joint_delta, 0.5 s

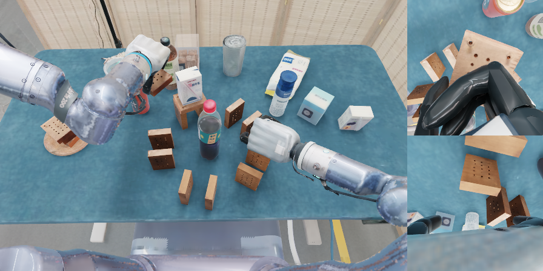R joints 32 -68 10 -115 -86 43 -89, 355 -148 149, 49 -18 -85, 29 96 -4, 91, tips -15 78 133, -22 156 138, -27 79 86, -39 82 70, -56 79 65. L joints -77 -68 -31 -119 -17 79 84, 461 143 242, 6 3 -100, 95 -31 5, 74, tips 12 85 127, 27 148 140, 30 80 88, 41 82 68, 57 79 64. Camera -3 -5 712, 54 3 -84, 3 -100 -2

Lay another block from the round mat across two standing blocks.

R490548481726352574828508i500501500 L266356435747349495595455t500500500i500500500
